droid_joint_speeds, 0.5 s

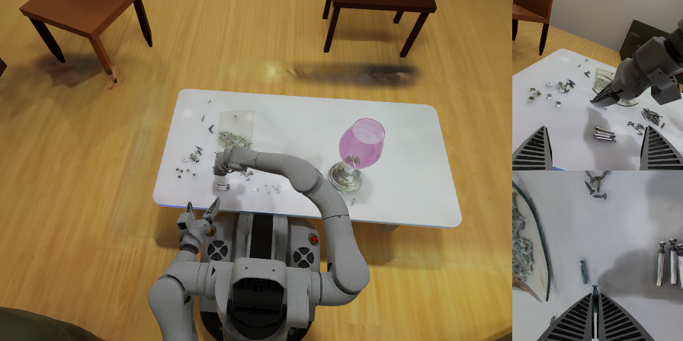R joints 27 11 -118 -66 -97 41 -6, 566 232 36, 34 34 -88, -94 10 -33, 5. L joints 142 -17 -8 -167 -17 31 -12, 350 244 133, 92 -4 -39, 10 -94 33, 119. Camera -126 8 1333, 47 3 -88, 7 -100 1

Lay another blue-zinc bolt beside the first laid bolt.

[-0.07, -0.03, 0.09, 0.00, -0.12, 0.06, -0.01, 1.00, 0.00, 0.00, 0.00, 0.00, 0.00, 0.00, 0.00, 0.01]
